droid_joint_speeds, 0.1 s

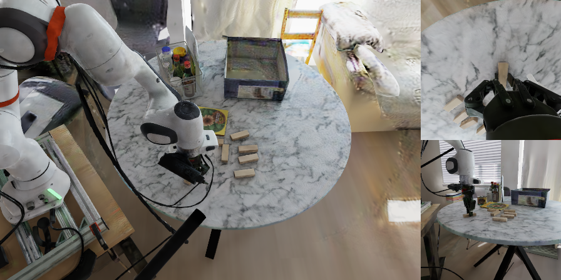R joints -14 22 -17 -136 18 157 -66, 418 -269 19, -1 0 -100, -34 94 0, 33. Camera 131 -729 942, 38 47 -80, 78 -63 0

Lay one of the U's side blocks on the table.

[0.04, -0.11, -0.05, -0.04, -0.08, -0.07, 0.02, 0.60]
